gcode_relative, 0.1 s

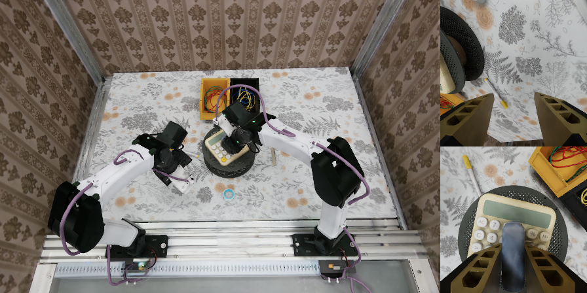R 332 -9 101, 31 32 -90, 75 -66 2, 25. L 230 172 94, 16 -12 -98, -70 69 -20, 62. Camera -160 3 952, 49 3 -87, 0 -100 -3

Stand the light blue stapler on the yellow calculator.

T1 G91 G1 X0.0 Y0.0 Z0.0 A0.0 B0.0 C0.0 S8.8
T2 G91 G1 X0.0 Y0.0 Z0.0 A0.0 B0.0 C0.0 S62.0
